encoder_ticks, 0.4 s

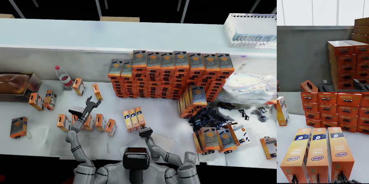R joints 20 115 -154 -85 -29 51 79, 376 -41 57, 73 23 -65, 29 -96 -1, 2. L joints -12 -119 48 86 110 56 -122, 518 324 289, 93 -25 -26, -26 -96 0, 66. Camera -21 -10 1352, 49 1 -87, 2 -100 0
2275,3356,297,1081,1715,2634,2945,2,1914,697,2598,3028,3301,2686,665,66

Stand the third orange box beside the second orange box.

2276,3356,295,1087,1717,2630,2947,0,1914,697,2598,3028,3301,2686,665,66
